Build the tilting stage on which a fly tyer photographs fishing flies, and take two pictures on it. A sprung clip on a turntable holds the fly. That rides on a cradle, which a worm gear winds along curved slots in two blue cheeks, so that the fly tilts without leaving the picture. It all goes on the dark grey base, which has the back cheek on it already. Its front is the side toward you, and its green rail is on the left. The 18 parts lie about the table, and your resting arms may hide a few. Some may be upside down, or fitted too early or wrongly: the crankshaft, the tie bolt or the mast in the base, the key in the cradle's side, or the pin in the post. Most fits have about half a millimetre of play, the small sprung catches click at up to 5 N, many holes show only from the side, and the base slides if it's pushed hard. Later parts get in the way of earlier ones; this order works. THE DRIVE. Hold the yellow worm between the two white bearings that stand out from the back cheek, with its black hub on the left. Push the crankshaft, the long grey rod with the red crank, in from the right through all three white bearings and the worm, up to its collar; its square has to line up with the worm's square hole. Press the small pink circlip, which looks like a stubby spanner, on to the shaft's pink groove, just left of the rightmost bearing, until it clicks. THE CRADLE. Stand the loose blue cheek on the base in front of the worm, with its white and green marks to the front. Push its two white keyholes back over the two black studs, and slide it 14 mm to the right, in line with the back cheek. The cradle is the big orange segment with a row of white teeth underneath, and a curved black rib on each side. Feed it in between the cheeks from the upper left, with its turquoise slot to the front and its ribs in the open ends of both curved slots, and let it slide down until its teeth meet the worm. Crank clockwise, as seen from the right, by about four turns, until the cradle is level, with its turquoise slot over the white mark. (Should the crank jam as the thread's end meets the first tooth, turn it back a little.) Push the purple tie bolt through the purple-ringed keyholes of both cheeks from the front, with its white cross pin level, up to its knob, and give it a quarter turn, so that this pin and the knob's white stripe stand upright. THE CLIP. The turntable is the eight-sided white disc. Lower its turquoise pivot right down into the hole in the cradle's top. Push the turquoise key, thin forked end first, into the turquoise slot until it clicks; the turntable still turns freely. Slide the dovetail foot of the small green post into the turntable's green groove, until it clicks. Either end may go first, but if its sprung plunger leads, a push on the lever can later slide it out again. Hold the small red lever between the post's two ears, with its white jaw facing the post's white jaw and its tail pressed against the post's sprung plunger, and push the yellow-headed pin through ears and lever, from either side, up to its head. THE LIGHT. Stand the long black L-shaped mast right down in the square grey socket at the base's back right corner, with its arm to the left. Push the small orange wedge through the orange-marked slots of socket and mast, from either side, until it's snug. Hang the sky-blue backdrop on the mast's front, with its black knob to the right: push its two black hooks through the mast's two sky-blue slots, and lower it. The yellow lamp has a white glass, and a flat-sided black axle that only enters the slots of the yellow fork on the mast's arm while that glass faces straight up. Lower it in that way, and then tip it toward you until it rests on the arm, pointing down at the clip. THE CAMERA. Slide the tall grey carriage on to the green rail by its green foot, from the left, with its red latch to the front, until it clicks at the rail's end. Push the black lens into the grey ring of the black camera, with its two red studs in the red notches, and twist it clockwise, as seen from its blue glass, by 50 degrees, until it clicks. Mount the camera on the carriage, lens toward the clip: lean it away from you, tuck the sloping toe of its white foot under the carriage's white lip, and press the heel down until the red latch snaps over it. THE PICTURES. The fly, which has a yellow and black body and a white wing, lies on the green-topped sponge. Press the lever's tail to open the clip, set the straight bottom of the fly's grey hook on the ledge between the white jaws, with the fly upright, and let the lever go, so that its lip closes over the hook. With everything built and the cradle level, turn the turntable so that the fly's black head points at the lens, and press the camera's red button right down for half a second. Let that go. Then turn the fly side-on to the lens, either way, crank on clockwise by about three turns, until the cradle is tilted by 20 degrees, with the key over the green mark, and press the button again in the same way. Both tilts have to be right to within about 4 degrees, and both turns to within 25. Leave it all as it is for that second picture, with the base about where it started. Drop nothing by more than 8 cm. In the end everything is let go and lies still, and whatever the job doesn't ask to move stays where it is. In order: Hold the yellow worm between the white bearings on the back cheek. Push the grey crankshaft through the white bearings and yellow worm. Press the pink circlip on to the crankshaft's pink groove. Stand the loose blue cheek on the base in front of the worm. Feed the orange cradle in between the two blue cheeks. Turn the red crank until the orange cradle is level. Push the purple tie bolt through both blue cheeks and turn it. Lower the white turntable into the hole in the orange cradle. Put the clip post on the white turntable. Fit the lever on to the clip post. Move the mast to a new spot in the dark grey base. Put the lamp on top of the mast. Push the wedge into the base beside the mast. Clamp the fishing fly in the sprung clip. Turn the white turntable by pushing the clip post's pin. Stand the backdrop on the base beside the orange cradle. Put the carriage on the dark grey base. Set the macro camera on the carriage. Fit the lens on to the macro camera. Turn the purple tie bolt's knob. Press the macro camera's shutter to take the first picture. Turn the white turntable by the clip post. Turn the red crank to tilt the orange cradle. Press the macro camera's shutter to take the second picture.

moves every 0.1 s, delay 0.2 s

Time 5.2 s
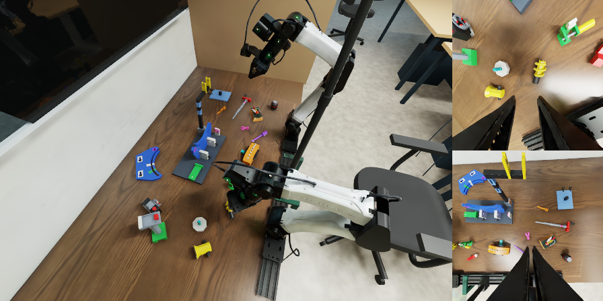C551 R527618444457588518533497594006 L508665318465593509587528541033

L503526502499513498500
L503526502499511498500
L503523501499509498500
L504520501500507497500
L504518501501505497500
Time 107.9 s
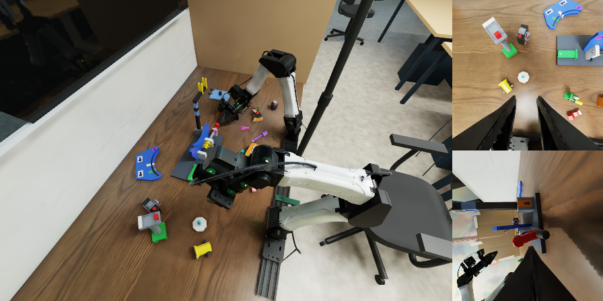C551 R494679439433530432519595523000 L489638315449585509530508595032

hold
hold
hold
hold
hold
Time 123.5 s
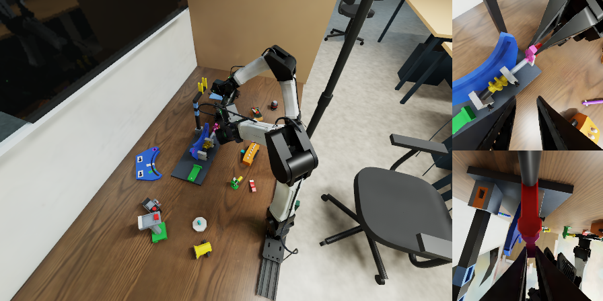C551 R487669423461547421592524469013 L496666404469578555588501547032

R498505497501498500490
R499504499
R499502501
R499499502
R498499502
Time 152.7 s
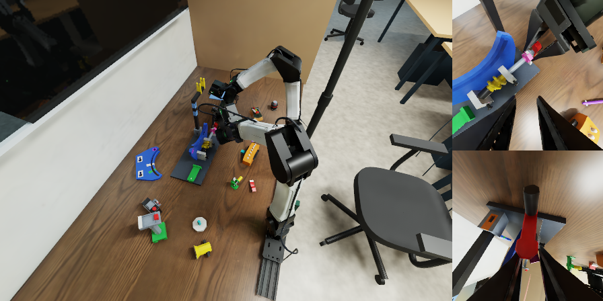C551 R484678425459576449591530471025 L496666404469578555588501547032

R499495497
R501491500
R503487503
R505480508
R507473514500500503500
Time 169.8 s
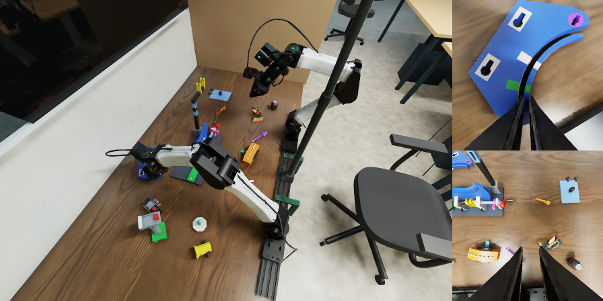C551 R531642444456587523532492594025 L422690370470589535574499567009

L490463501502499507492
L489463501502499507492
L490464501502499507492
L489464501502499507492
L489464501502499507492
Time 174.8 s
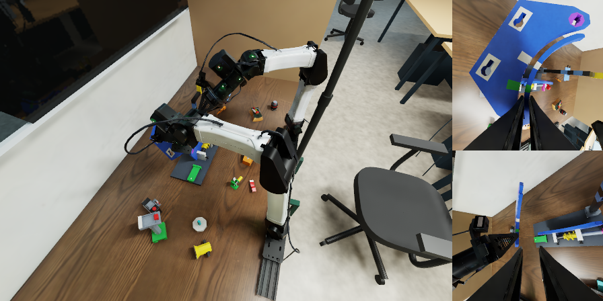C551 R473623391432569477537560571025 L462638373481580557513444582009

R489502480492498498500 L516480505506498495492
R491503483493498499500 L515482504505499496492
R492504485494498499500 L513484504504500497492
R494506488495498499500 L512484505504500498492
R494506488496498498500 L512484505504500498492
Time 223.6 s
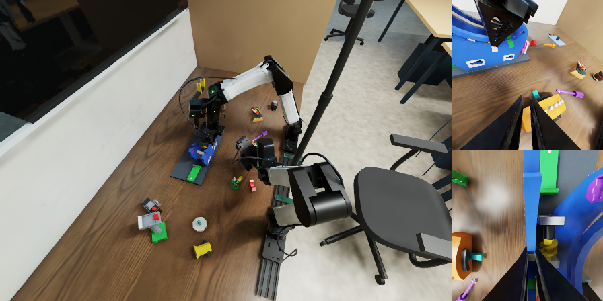C551 R486676395488598482405494530010 L519671384456549575573471562012

R502501498499503498491
R502501498499503498491
R502501499499503498491
R502501499499503498491
R502501499499503497491
R502501499499503497491
R502501499499503498491
R502501498499503498491
R502501498499503498491
R502501499499503498491
R502501499499503498491
R502501499499503498491
R502501499499503498491
R501501499499503498491
R501501499499503498491
R501501499499503498491
R501501499499503498491
R501501499499503498491
R501501499499502498491
R501501499499502498491
R501501498499502498491
R501501498499502498491
R500501499499503498491
R500501499499503498491
R500501499499502498491
R501501498499502498491
R501501498499502498491
R501501498499502498491
R501501498499502498491
R502501498499502498491
R502501498499502498491
R502501498499502498491
R501501499499502498491
R500501499499503498491
R500501499499503498491
R499501499499502498491
R498501500499502498491
R498501499499502498491
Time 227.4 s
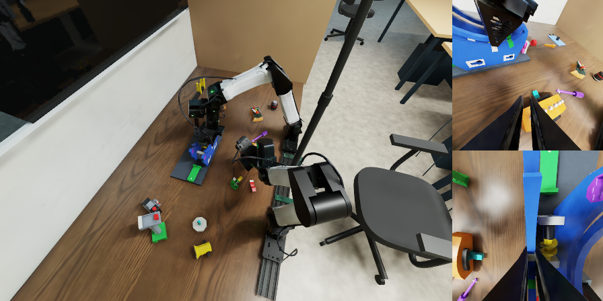C551 R486676395489598482405495530010 L519671384456549575573471562012

R498501499
R499501499
R499501499
R499501498
R499501498
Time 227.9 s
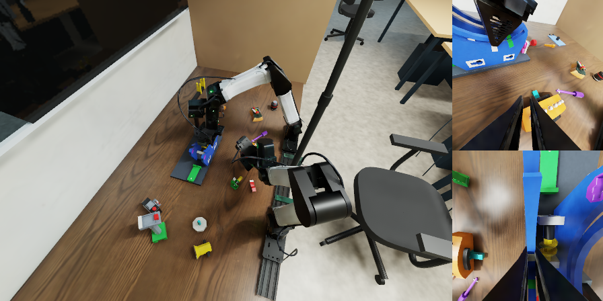C551 R486676395490598482405496530010 L519671384456549575573471562012

R499501498
R499501499
hold
R499501498
R499501498
R499501498
hold
R501501499
R503501499
R505501498
R507501498
R509501498
R510501498
R510501498
R510501498
R510501498499502497491
R509501498499502497491
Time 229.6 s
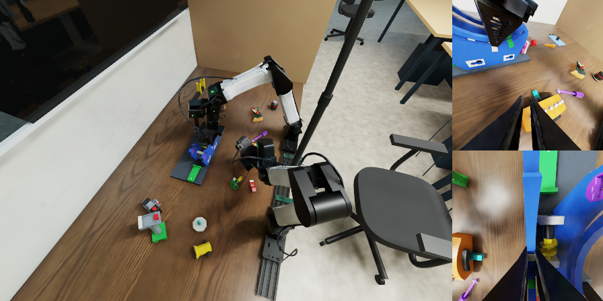C551 R486676395489598483405494531010 L519671384456549575573471562012

R509501498499502497491
R509501498499501497491
R509501498499501497491
R509501498499501497491
R509501498499501497491
R509501498499501497491
R509501499499502497491
R509501498499501497491
R509501498499501497491
R507501499
R505500499500501499491
R507501499499501498491
R509501498
R509501499499502497491
R510501499499502497491
R508501500499502497491
R506501501499502497491
R506501501499502497491
R506501500499502497491
R507501499499502497491
R506501499499502497491
R507501499499502497491
R507501499499502497491
R507501499499502497491
R506501500499502497491
R506501500499502497491
R507501499499502497491
R507501499499501497491
R507501499499502497491
R506501499499502497491
R507501499
R507501498499501498491
R509501498
R511501498499501497491
R510501499499502497491
R509501500499502497491
R508501500499502497491
R507501501499502497491
R507501501499502497491
R507501500499502497491
R507501499499502497491
R507501499499502497491
R507501500499502497491
R507501500499502497491
R507501499499502497491
R507501499499502497491
R507501499499502497491
R507501500499502497491
R507501500499502497491
R507501499499502497491
R507501499499502497491
R507501499499501497491
R507501498
R509501498499501497491
R511501497499501497491
R510501499499502497491
R510501500499502496491
R508501500499502496491
R507501501499502496491
R506501500499502497491
R505501500499502497491
R506501499499502497491
R506501499499502497491
R506501499499502497491
R506501499499502497491
R506501499499502497491
R506501499499502497491
R507501499499502497491
R507501500499502497491
R507501500499502497491
R507501500499502496491
R507501499499502496491
R506501499499502497491
R506501499499502497491
R506501499499502497491
R506501499499502497491
R506501499499502497491
R506501499499502497491
R506501499499502497491
R506501500499502497491
R506501500499502497491
R506501500499502497491
R506501499499502496491
R506501499499502496491
R505501499499502497491
R504501499499502497491
R504501499499502497491
R504501499499501498491
R503501499
R503501500
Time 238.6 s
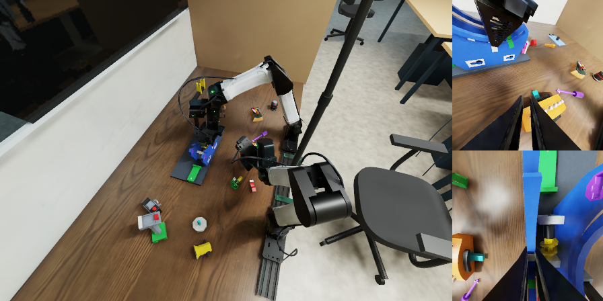C551 R486676395489598483406495533010 L519671384456549575573471561012

R503501500
R503501500
R502501500
R502501501
R502501501
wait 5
R501501501
hold
hold
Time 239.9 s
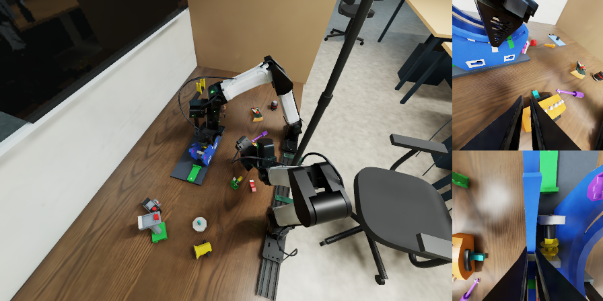C551 R486676395489598483405495531010 L519671384456549575573471561012

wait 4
R499501501
R499501501500503499491
hold
hold
R499501501
R499501501
R499501501
R498501502
R498500501
R498500501
R499501501
hold
hold
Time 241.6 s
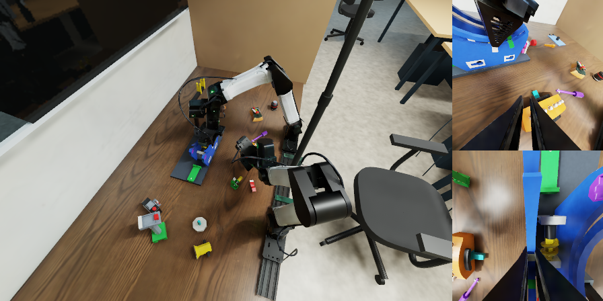C551 R486676395490598482405496531010 L519671384456549575573471561012

R500500501
hold
R500500500
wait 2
R499500501
hold
R498500501
R497500502
R496500502
R496500502
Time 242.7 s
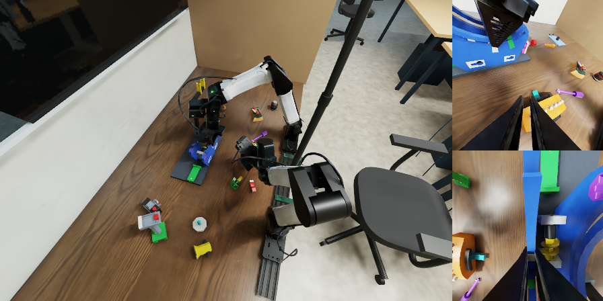C551 R486676395490598482405496532010 L519671384456549575573471561012

R496500502
R496500501
R497500501
R497500501
R497500501
R497500501
R497500501
R497500501
R497500501
R497500501
R497500501
R497500501
R498500501
R500500500
R501500499500501500491
R503500499
R504500498
R506500498
R507500497
R508499497
R507499497
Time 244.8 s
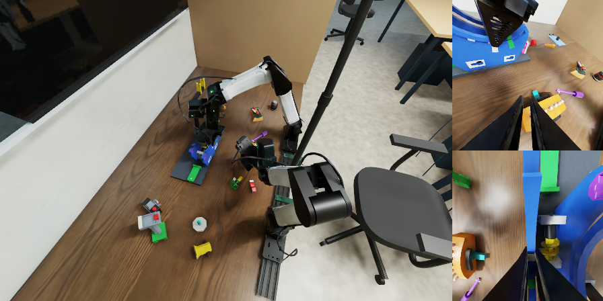C551 R486676395491598482405497532010 L519671384456549575573471561012

R506499497
R506500497
R505500497
R505500498
R505500498
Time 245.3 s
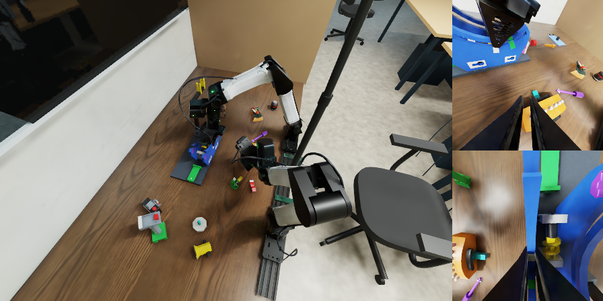C551 R487676395491598482406497533010 L519671384456549575573471561012

R505500498
R505500497
R505500497
R505500498
R505500498
R505500498
R505500497
R504500497
R503499497
R502499497
R502499497
R502499497
R502499497
R502499497
R502499497
R502499497
R502499497
R502499497
R502499497
R502499497
R502499497
R502499497
R502499497
R503499497
R502499497
R503499497
R503499497
R502499497
R502499497
R503499497
R503499497
R502499497
R502499497
R502499497
R502499497
R503499497
R503499497
R502499497
R502499497
R502499497
R502499497
R502499497
R502499497
R502499497
R502499497
R502499497
R502499497
R502499497
R502499497
R502499497
R502499497
R502499497
R502499497
R502499497500500499491
R502499497
R502499497
R501499496
R501499497
R501499497
R501499497
R500499497
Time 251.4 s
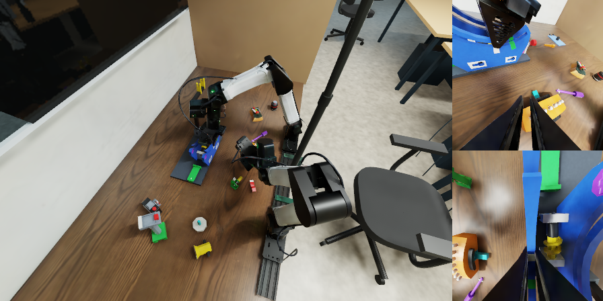C551 R487676395491598482406498534010 L519671384456549575573471561012

R500499497
R500499497
R500499497
R500499498
R500499498
R499499498
R500499498
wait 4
R499500499
hold
hold
R498499499500499501491
R498500499
R498500499
R497500499
R497500500
R496500500
R496500500
R496500501
R495500501
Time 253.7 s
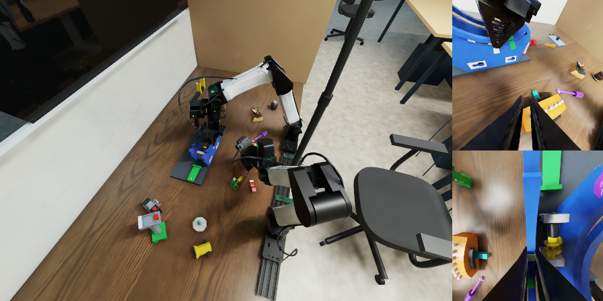C551 R488676395492598483406498533010 L519671384456549575573471561012

R495500501
R494500501
R494500502
R493500502
R492500502
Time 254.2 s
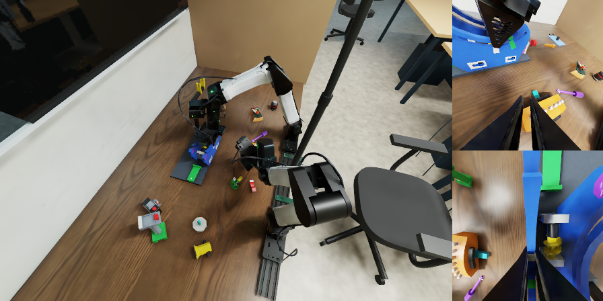C551 R487675395492598483405498533010 L519671384456549575573471561012

R493500502
R493500503
R493500503
R493500502
R493500502
R493500503
R493500503
R493500502
R494500502
R493500502
R493500503
R494500503
R494500503
R496500502
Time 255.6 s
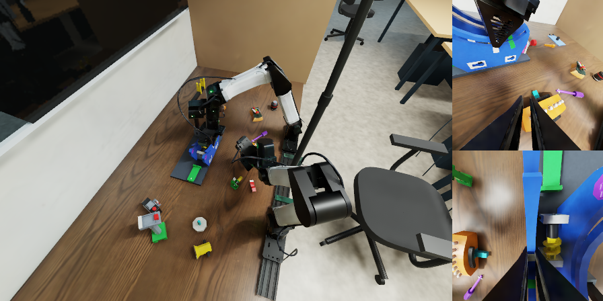C551 R487675395493598483405498532010 L519671384456549575573471561012

R497501501
R499501500
R502501500
R503501499499501500491
R505501498
R505502498
R506503497499501501491
R506503497
R505502497
R505502497
R505502497
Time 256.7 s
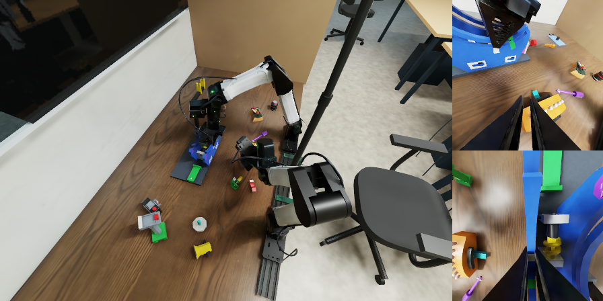C551 R487676395491598483405497532010 L519671384456549575573471561012

R504502497
R505502497
R505502497
R505502497
R505502497
R505502497
R505502497
R504502497
R504502497
R503502497
R502501498
R501501497
R499502497
R499502497
R499502497
R499502497
R499502497
R500502497
R500502497
R501502498
R501502498
R501502498
R501502499
hold
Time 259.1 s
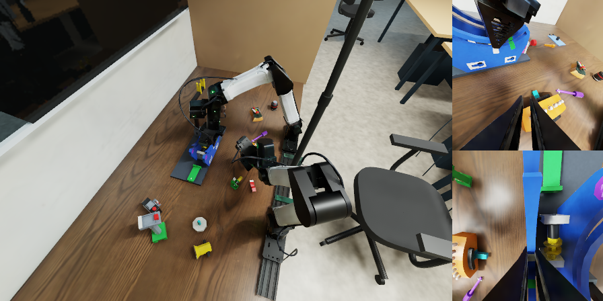C551 R488676395491598483405497532010 L519671384456549575573471561012

hold
hold
hold
hold
hold
R500502500
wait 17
R500502500
R500502500
hold
hold
hold
hold
hold
hold
hold
hold
hold
hold
R500502500
R499502500
R500502500
R500502500
R500502500
R500502500
R499502500
R500502500
R500502500
R500502500
R499502500
R499502500
R499502500
R500502500
R500502500
hold
R499501501
hold
R499501501
R498502501
R498502501
R498502501
R498502501500501501491
R497502502
R497502502
R497502502
R496502502
R496502502
R495502502
R495502503
R494502503
R494502503
R493502503
R492502503
R491502504
R491502504
R492502504
R492502504
R492502504
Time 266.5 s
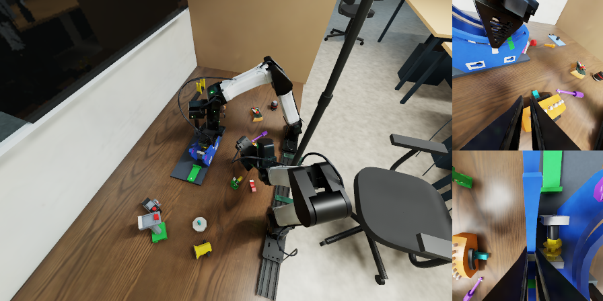C551 R487676395492598483405498532010 L519671384456549575573471561012

R492502504
R492502504
R493502504
R492502505
R492502505
R492502504
R492502504
R492502504
R493502505
R495501503500500501491
R497501502
R500500500500501500491
R502499499
R501499500
hold
hold
R500499500
R500499501
R499499501500501501491
hold
R499499502
hold
R499499502
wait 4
R499499502
hold
hold
R499499502
hold
hold
R499499502
R499499501
hold
R499499502
R499499502
R499498501
R499498501
R499498501
R499498501
R499498502
R499498502
R499498501
R499498501
R499498501
R499498501
R499498502
R499498501
R499498501
R499498501
R499498502
R499498501
R499498501
R499498502
R499498502
R499497501
R499496501
R500495501
R500494501
R500493501
R500492501
R499492501
R499492501
R499492501
R499492501
R499492501
R499492501
R499492501
R499492501
R499492501
R499492501
R499492501
R499492501
R499492501
R499492501
R499492501
R499491501
R499491501
R499490501
R499490501
R499489501
R499489501
R499489501
R498489501
R498489501
R498489501
R497489501500500503491
R496490502500500504491
R495490502500500504491
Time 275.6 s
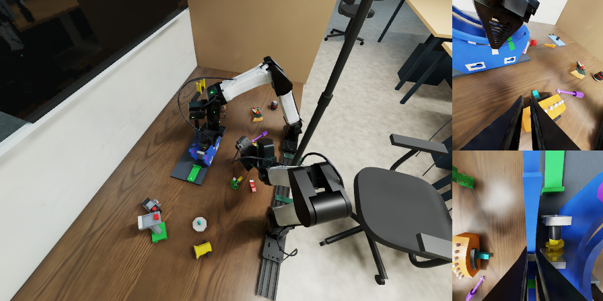C551 R488676394493598483405499532010 L519671384456549575574471561012

R495490502500500504491
R495490502500500504491
R495490502500500504491
R496491502500500504491
R496491501499500503491
R497493500
R497496500
R499498500
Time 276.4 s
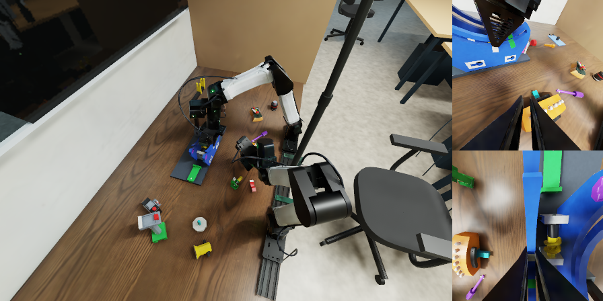C551 R487674395491598484405497532010 L519671384456549575574471561012

hold
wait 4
R500501499
R499503500
R500504501
R500506502
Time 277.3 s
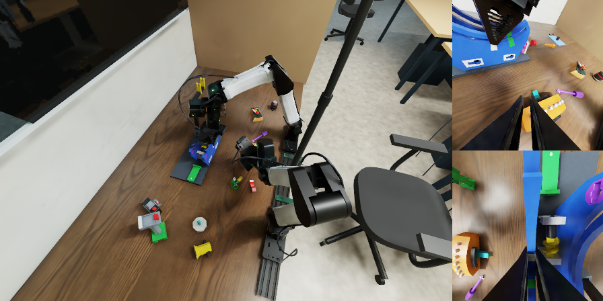C551 R487673394491598483405496532010 L519671384456549575574471561012

R500506502
R501507502
R501507503
R501508503
R501508503
R501508503
R502508503
R502509503
R503509503
R503507502
R501505501
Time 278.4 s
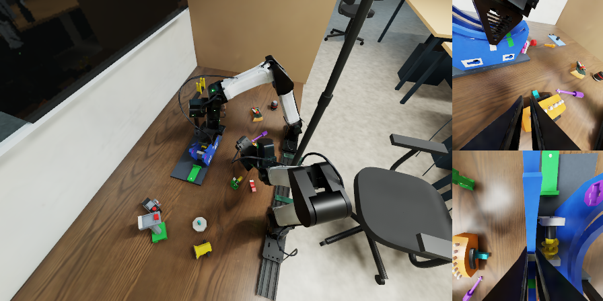C551 R487674394490598483405496532010 L519671384456549575574471561012

R501504501
R500503501
R500503501
R500502500
R500502500
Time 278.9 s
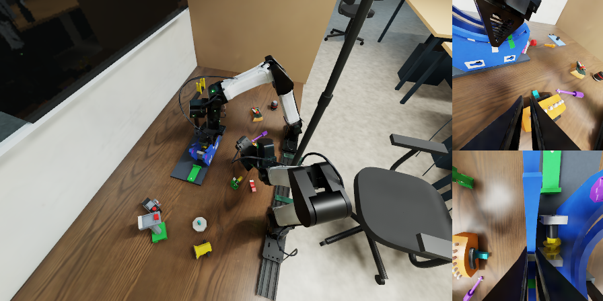C551 R487675395491598483405497532010 L519671384456549575574471561012

R500502500
R500502500
R500502500
R500502500
R500502500
R500502500
hold
R500502500
R500502500
R499502500
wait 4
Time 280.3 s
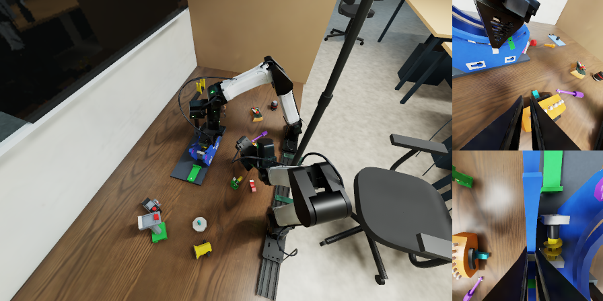C551 R487676395492598483405498532010 L519671384456549575574471561012

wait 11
R498499500
R497499500
R497500501500500501491
R497500501
R498500502
R498500502
R498500502
